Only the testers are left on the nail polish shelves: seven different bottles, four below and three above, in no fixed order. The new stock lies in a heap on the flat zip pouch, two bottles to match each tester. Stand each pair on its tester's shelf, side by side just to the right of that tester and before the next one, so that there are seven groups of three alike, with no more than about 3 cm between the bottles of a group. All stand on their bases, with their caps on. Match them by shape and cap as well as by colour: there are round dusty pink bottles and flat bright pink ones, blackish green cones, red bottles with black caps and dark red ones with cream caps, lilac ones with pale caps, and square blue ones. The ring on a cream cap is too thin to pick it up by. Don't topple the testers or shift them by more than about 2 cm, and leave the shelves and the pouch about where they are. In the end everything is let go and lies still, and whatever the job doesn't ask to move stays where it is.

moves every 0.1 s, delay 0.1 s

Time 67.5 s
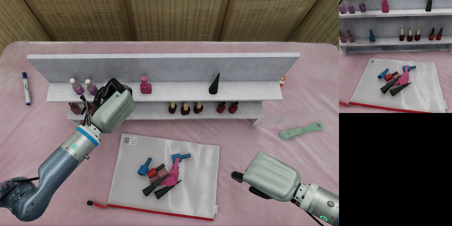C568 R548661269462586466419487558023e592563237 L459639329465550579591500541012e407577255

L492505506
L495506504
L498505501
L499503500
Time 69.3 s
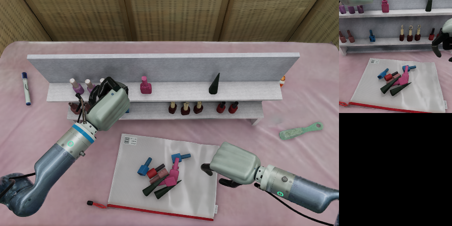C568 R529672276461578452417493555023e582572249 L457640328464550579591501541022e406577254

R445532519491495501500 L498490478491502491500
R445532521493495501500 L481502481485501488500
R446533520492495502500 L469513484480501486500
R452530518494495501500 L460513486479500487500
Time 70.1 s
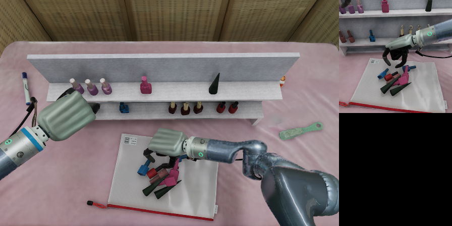C568 R489695289464563431411500546023e553600260 L439645312496593535588486545022e394560239

R497503502 L464506490479497490500
L469505493483498492500
L474505494486498494500
L487503497493499497500
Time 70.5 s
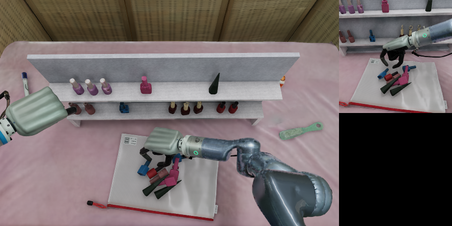C568 R488696289464563431411500546023e551602260 L428647309508599510584488552022e394558237

L495501500
hold
hold
hold
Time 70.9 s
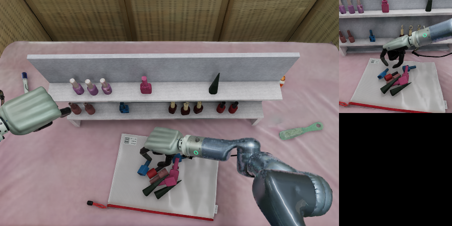C568 R488696289465564431411500546023e550604260 L426648308510599507584488553022e394559238

hold
R493508504
R485515508
R485518506
R490518505
R496517503
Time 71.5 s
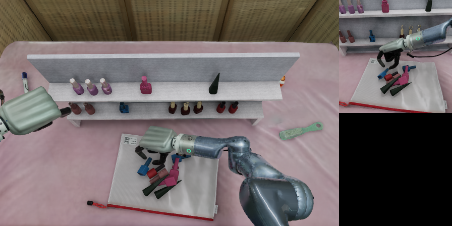C568 R483701292464563431411500546023e547610258 L426648308510599507584488553022e394559238

R498515501
R500510500
R500507500
R499504499
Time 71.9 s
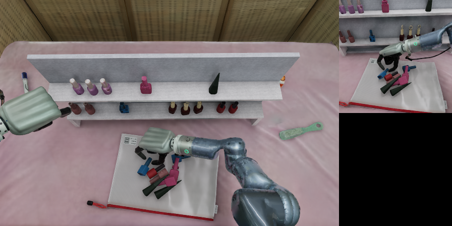C568 R483706293464563431411500546023e546618254 L426648308510599507584488553022e394559238

R499502499
R500500499500499500473
R500500499500499500473
R500501498500500500493
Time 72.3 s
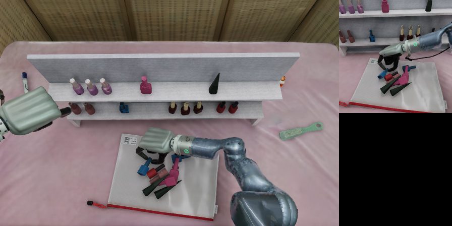C568 R483707293465564432411500546013e545620253 L426648308510599507584488553023e394559238

R499501498500500501493
R500501499499500500493
hold
hold
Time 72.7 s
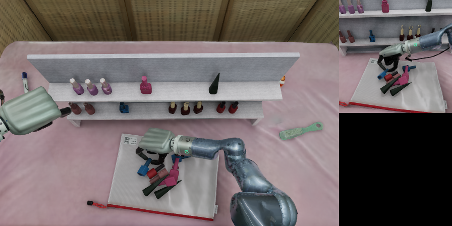C568 R483707292464563431411500546013e546620253 L426648308510599507584488553023e394559238

hold
R500491500
R500481500
R497468505507499500493
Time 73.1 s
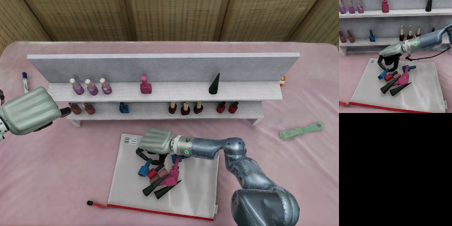C568 R483704292466565432411501545013e546613256 L426648308510599507584488553023e394559238

R494462508514498498493
R491466509518498497493
R491476509522496497493
R492483508523496496493
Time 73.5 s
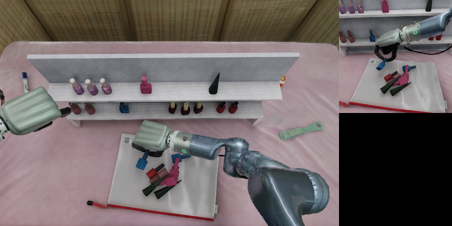C568 R482693297473582450408494539013e549598261 L426648308510599507584488553023e394559238

R491484509524496496493
R492485508523496497493
R492487508523496497493
R493488509522496497493
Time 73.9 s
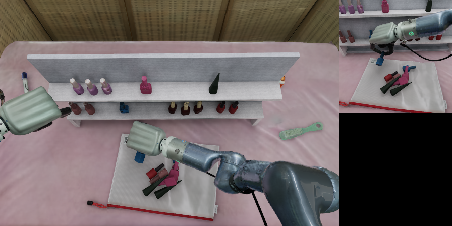C568 R479687302484597483405489528013e552594261 L426648308510599507584488553023e394559238

R493489507519496498493
R496494503510498500493
R498498500
hold
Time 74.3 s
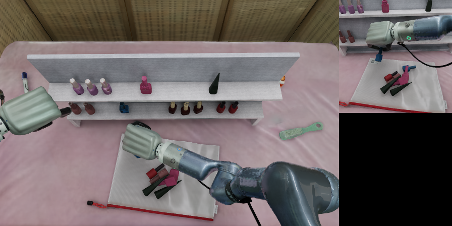C568 R478684304487599504403487520013e552595261 L426648308510599507584488553023e394559238

hold
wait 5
R498495506510498498493
R496491511520496495493
R495490509524495495493
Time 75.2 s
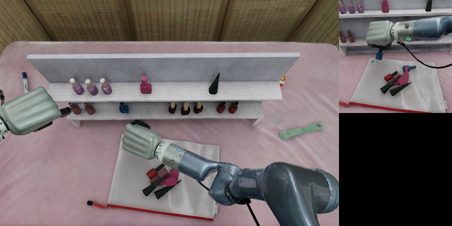C568 R477682306489598515402487517013e551596261 L426648308510599507584488553023e394559238

R495490507525494495493
R495490508525494495493
R496489510525494495493
R495489512526494495493
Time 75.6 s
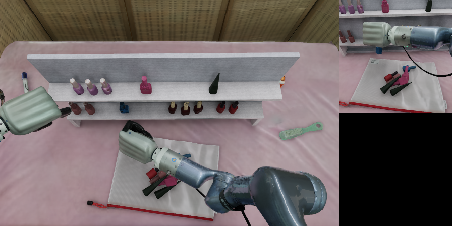C568 R475678310494587549401491504013e549602260 L426648308510599507584488553023e394559238

R495490514526494494493
R496495520522494495493
R497499526518495496493
R500501528511498497493
